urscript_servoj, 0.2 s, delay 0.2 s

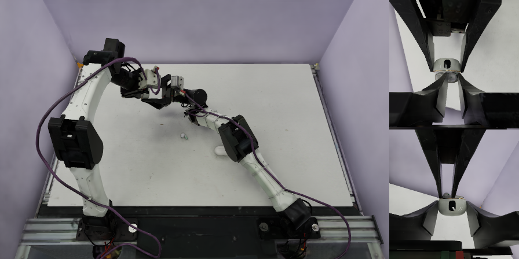R joints 35 169 135 77 -53 14, 456 191 183, -10 90 42, 94 -5 34, 54. L joints -7 114 113 -69 29 82, 441 205 196, 24 -50 -83, -96 -1 -28, 18. Camera -169 6 949, 52 0 -86, -1 -100 -1
servoj([0.6193, 2.9461, 2.3478, 1.3367, -0.9170, 0.2426]) # right
rq_move(96) # right
servoj([-0.1193, 1.9887, 1.9684, -1.2077, 0.4995, 1.4280]) # left
rq_move(202) # left

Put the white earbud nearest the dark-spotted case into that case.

servoj([0.6199, 2.9443, 2.3486, 1.3407, -0.9154, 0.2447]) # right
rq_move(218) # right
servoj([-0.1191, 1.9858, 1.9724, -1.2130, 0.5003, 1.4293]) # left
rq_move(157) # left
